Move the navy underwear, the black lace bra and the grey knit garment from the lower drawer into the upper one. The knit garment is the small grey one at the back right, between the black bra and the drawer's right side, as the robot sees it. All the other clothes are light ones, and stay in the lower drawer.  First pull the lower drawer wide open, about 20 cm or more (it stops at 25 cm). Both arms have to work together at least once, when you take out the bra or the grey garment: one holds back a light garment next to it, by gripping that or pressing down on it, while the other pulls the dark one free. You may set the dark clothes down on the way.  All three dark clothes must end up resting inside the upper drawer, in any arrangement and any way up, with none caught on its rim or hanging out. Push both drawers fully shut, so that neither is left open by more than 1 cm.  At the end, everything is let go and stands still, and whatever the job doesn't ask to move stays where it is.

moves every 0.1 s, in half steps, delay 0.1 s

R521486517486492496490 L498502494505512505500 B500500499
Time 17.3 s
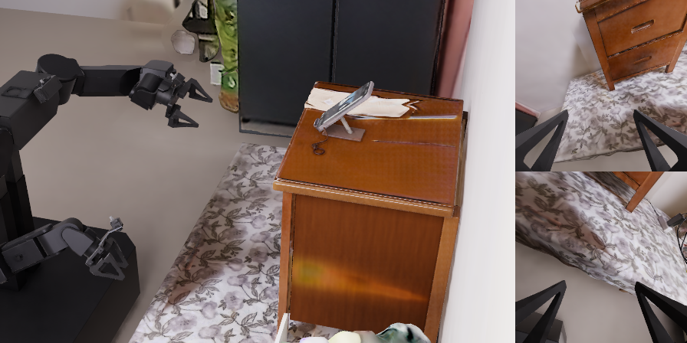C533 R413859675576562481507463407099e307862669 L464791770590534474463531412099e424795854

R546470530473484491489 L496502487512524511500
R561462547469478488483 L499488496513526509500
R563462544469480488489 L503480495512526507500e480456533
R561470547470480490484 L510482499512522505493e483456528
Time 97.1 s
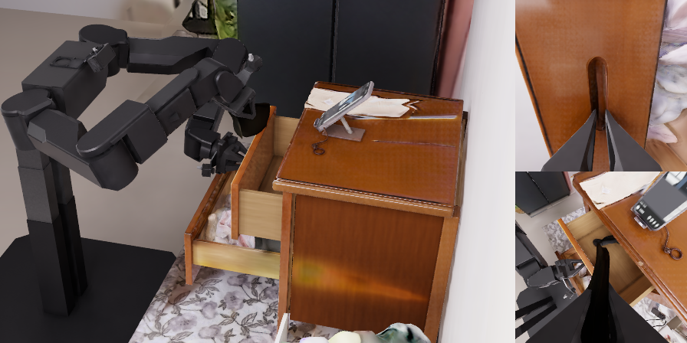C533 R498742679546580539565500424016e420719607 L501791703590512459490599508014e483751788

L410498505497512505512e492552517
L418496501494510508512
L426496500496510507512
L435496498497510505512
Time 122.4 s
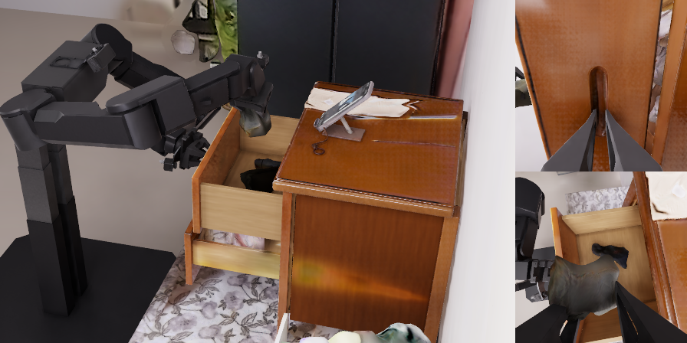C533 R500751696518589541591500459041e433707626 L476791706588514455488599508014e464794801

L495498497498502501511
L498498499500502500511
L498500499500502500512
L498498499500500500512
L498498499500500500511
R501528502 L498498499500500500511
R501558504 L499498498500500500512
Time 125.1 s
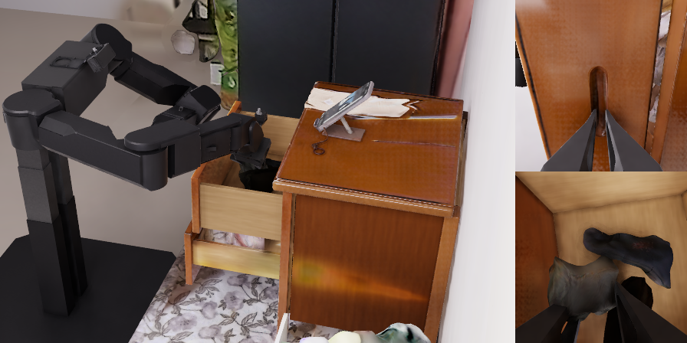C533 R500791699518590540591500459040e440729624 L476791706588514455488599507014e464795801

R489512499 L499498498500500500512
R489510499 L500498500500500500512
R489510499 L499498498500502500511
R489510499 L500498500500502500511
R491510498 L500498500500500500511
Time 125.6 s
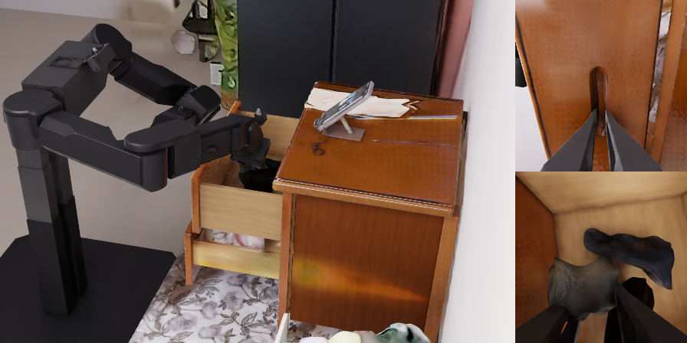C533 R500791699519589541591500459040e440730624 L476791706588514455488599507014e464795801

R493506498 L500498500500500500511
R495506497 L500498500500500500511
R497504497 L500498500500500500512
R499504496 L500498500500500500511
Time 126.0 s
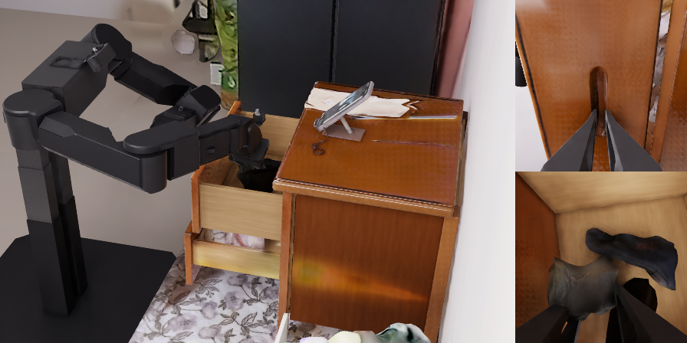C533 R499792700518589541591500459040e440730624 L476791706588514455488599507014e464795801

R500504498 L500498500500500500511
L500498500500500500511
R500502498498502500527 L500498500500500500511
R500502498498500500527 L502498500500500500512
R498502500500500500524 L500498500500500500511
R502502500500502500505 L500498500500500500511
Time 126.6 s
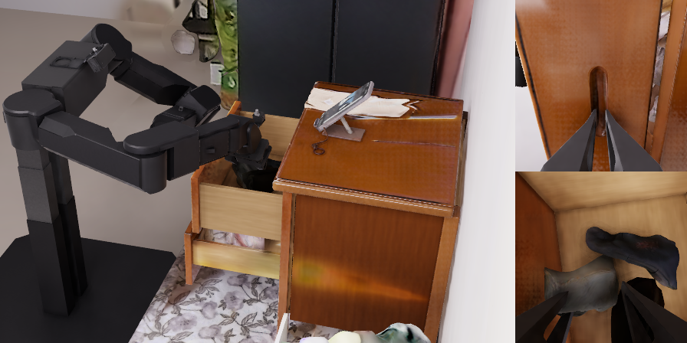C533 R499792699518589541591500459063e440730623 L476791706588514455488599507014e464795801

L500498500500500500512
L500498500500500500511
L500498500500500500511
R500470494 L500498500500500500511
R501440487 L500498500500500500511
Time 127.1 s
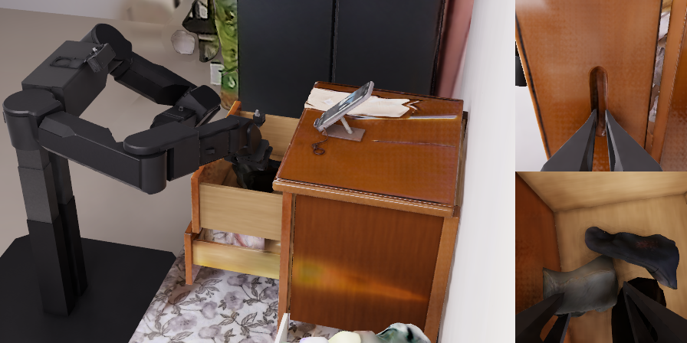C533 R498792699518590540591500459065e439730623 L476791706588514455488599507014e464795801

R506412484 L502498500500500500511
R513418486502502493500 L502498500500500500511e480524503
R512412491504502491500 L500498500500500500511e476530502
R506406492507502494500e480474487 L502498500496498501512
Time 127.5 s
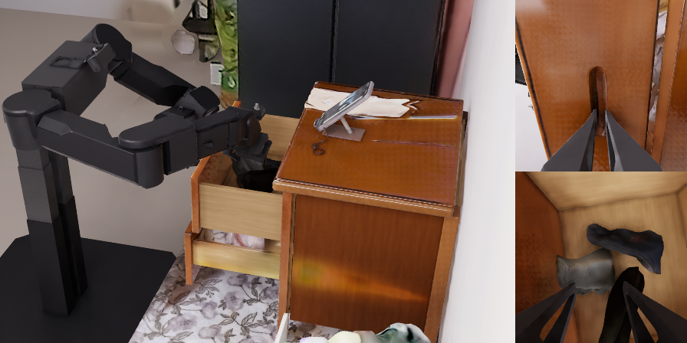C533 R497785695516591538591501459065e437726622 L476791706588515454488599508014e463796801

R509392487506502492500e477470483 L500500500500500500511
R493394489510506489500 L502498501500500498511
R478402487511510487500 L502498500500500498511e475528500
R448428491513510486490 L531500494502500500511e482520501
